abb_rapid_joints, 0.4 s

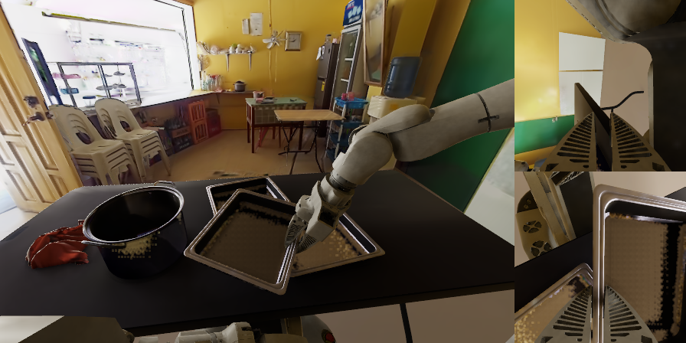R joints 43 -55 -143 -127 1 6 39, 173 -77 120, 14 34 -93, 34 87 37, 19. L joints -1 73 161 -142 60 17 14, -40 -59 66, 24 -89 -38, -10 37 -92, 25. Base. Camera -245 25 570, 89 -1 -46, -1 -100 0
T_ROB_R: MoveAbsJ [43.2,-54.7,-143.0,-127.1,1.1,6.1,39.4], vmax, fine, tool0;
T_ROB_R: g_MoveTo 19.3;
T_ROB_L: MoveAbsJ [-0.8,73.2,161.1,-142.2,60.1,17.0,14.5], vmax, fine, tool0;
T_ROB_L: g_MoveTo 24.6;
Set_base [0.0,0.0,0.0];

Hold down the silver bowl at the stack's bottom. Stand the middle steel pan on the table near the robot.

T_ROB_R: MoveAbsJ [37.9,-45.3,-137.5,-117.2,-0.1,17.4,37.4], vmax, fine, tool0;
T_ROB_R: g_MoveTo 0.0;
T_ROB_L: MoveAbsJ [0.3,74.3,159.9,-142.4,60.5,16.5,13.9], vmax, fine, tool0;
T_ROB_L: g_MoveTo 26.2;
Set_base [-0.2,0.2,0.0];
